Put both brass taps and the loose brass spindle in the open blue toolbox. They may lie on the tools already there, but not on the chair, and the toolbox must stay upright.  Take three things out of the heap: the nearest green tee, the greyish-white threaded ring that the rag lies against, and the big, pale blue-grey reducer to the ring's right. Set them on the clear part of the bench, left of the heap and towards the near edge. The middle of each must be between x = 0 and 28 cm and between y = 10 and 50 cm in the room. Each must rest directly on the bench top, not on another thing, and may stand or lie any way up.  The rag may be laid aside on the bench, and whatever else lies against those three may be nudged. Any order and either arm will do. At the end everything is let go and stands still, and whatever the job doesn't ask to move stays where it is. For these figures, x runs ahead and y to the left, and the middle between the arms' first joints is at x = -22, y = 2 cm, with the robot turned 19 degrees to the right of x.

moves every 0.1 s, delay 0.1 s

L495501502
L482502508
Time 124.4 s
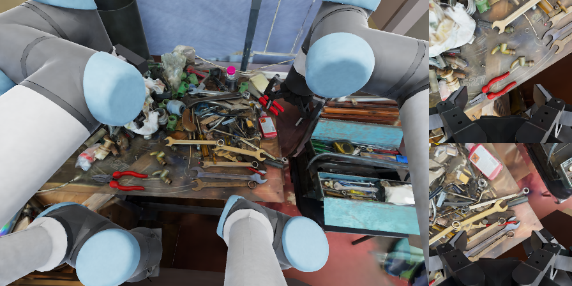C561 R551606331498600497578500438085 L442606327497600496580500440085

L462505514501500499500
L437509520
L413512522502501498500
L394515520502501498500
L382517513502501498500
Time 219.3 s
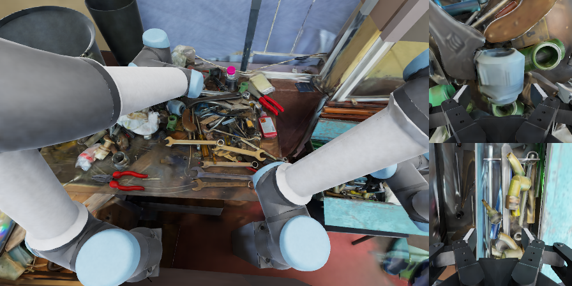C561 R656684306500600500493500400060 L456660387500600500450500413078

L499508499
L499507499
L499507499
L499506499
L499506499
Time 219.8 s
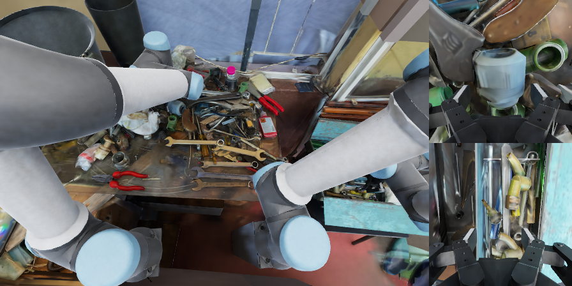C561 R656684306500600500493500400060 L456662387500600500450500413078

L499506499
L499506499
L499506499
L499506499
L499506499
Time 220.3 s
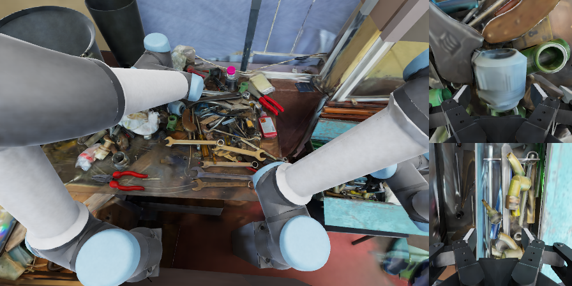C561 R656684306500600500493500400060 L456663387500600500450500413078

L499506499
L499506499
L499505499
L499504499
L499503499
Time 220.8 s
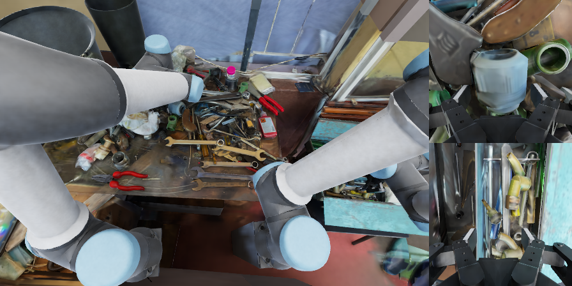C561 R656684306500600500493500400060 L456664387500600500450500413078

L499502499
L499502499
hold
L499501500500500500460
L499500500500500500460
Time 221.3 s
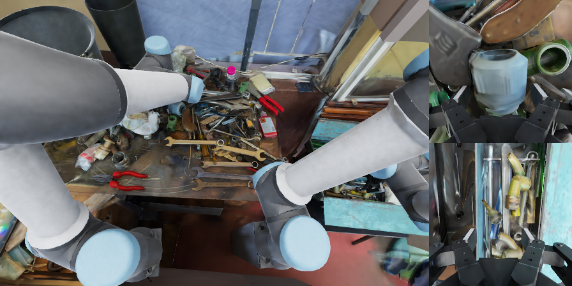C561 R656684306500600500493500400060 L456665387500600500451500413078

L499499500500500500460
hold
L500498500500500500460
L500498500500500500460
L500492500500500500460
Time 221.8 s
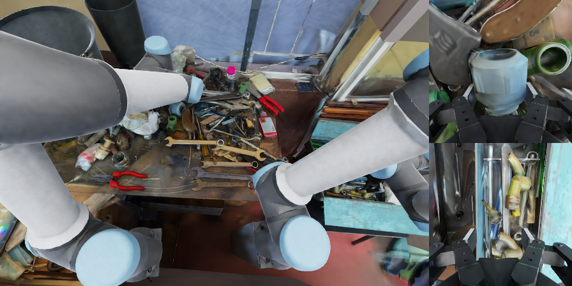C561 R656684306500600500493500400060 L456665387500600500451500413060

L500486500500500500460
L500481500
L500476501
L500473502
L501472502
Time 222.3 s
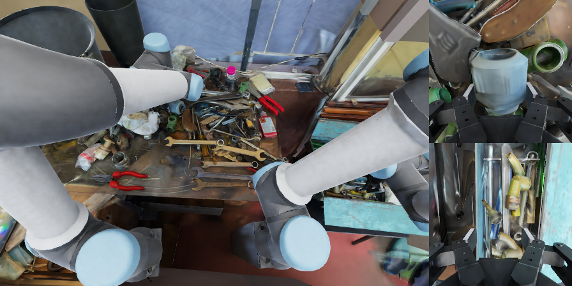C561 R656684306500600500493500400060 L455662387500600499451499413060

L501475502
L502475501
L504475500
L505473498
L506472498
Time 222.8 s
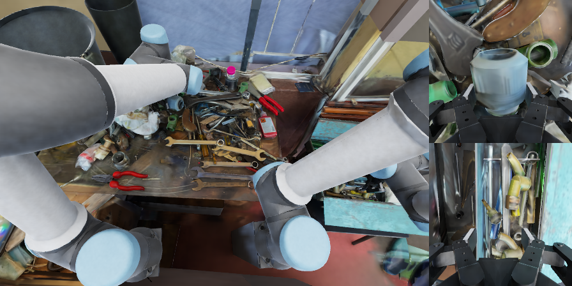C561 R656684306500600500493500400060 L455655387500600499451499413060

L508472497
L508472497
L509472497
L508476497
L507481499
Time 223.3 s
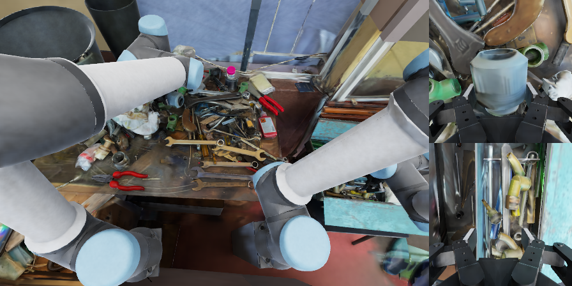C561 R656684306500600500493500400060 L457648385500600499451499413060

L505486500
L504491501
L503493501
L503495501
L503495501
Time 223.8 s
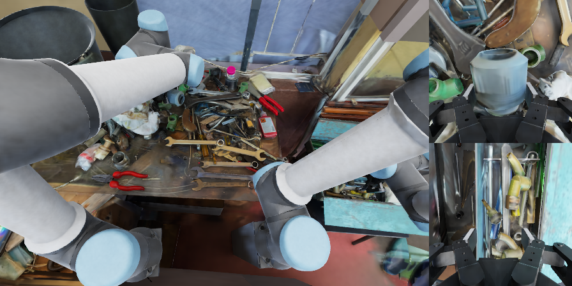C561 R656684306500600500493500400060 L457645385500600499451499413060

L502497501
L502498501
hold
hold
hold
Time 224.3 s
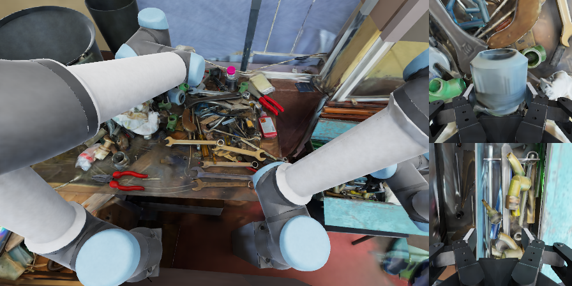C561 R656684306500600500493500400060 L458644385500600500451500413060

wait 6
L497501495
L492499481500497500490
L484498460500494500490
L476498436500490500490
L467500413500486500490
L460505394500483500490
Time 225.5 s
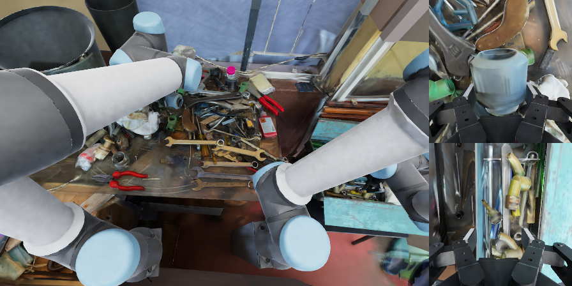C561 R656684306500600500493500400060 L455644377500600500454500411060

L455512380500481500490
L464512405500485500490
L464518402500485500490
L464524404500485500490
L465529404500485500490
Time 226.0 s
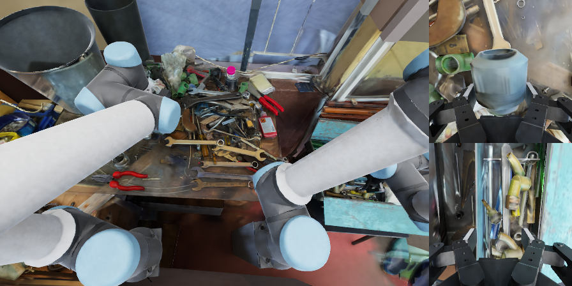C561 R656684306500600500493500400060 L443647344500600499471499404060

L468530412501486500490
L474526431501489500490
L483519454501493500490
L489512473500496500490
L494506486
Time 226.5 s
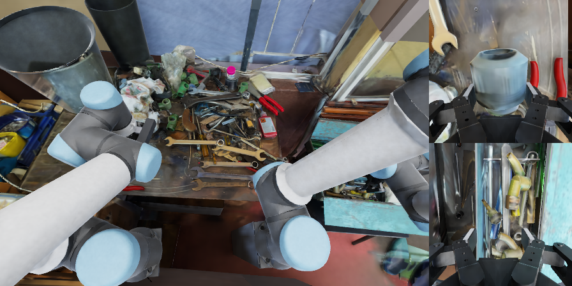C561 R656684306500600500493500400060 L435654323500600500482500402060

L497503493
L498501497
L499501498
hold
L499506499
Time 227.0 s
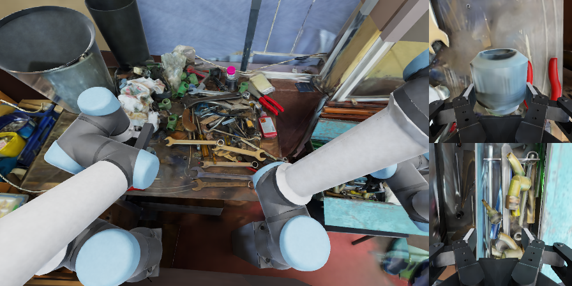C561 R656684306500600500493500400060 L434655321500600500483500401060

L500512500
L500517500
L500520500
L500523500
L500524501
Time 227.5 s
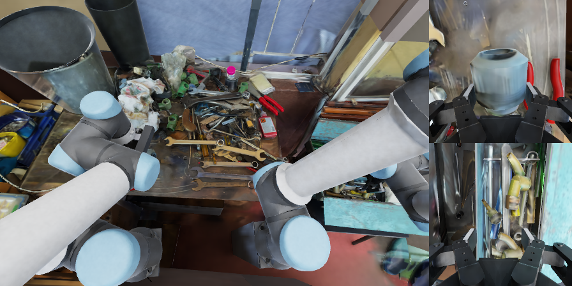C561 R656684306500600500493500400060 L434659321500600500483500401060

L501523501
L501521501
L501518501
L501515500
L501511500
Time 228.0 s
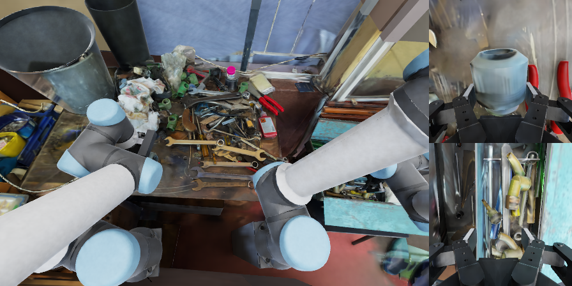C561 R656684306500600500493500400060 L434665321500600500483500401060

L501508500
L501505501
L501503501500500500514
L501502501500500500513
L501500501500500500513
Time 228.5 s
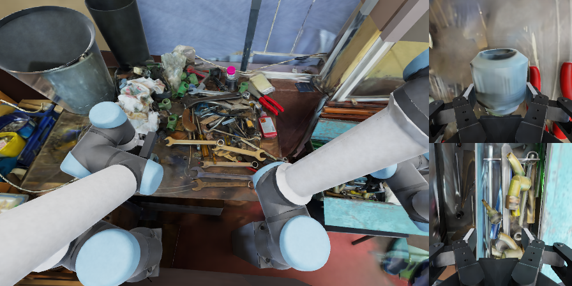C561 R656684306500600500493500400060 L434667321500600500483500401060

L501499501500500500513
L501493501500500500513
L501487500
L501481501
L501477501
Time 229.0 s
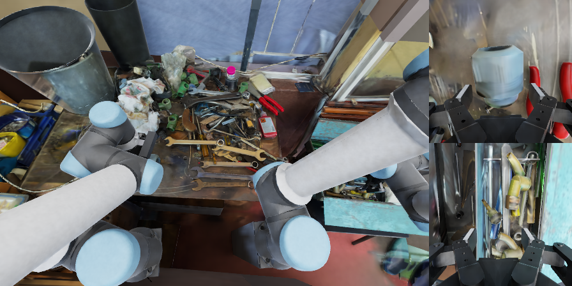C561 R656684306500600500493500400060 L434666320500600499484499401073

L501475501
L500474501
L500473501
L500473501
L501472501
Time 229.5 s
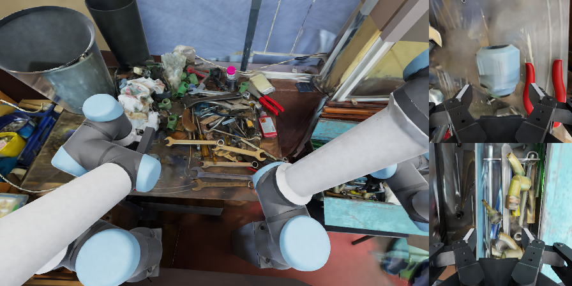C561 R656684306500600500493500400060 L434659320500600499484499401073

L501477501
L500483501
L500489501
L500493501
L500496501
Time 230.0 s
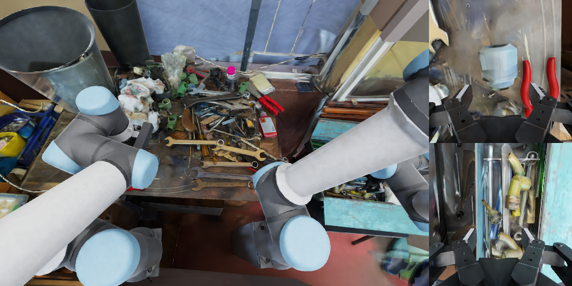C561 R656684306500600500493500400060 L434654321500600499484499401073

L500497501
L500498501
L500498500
hold
hold
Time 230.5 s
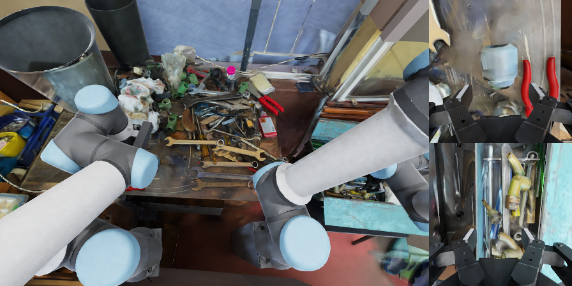C561 R656684306500600500493500400060 L434653321500600500484500401073

hold
L503499506
L511495524
L522491549
L535489577500501500500
L547491600
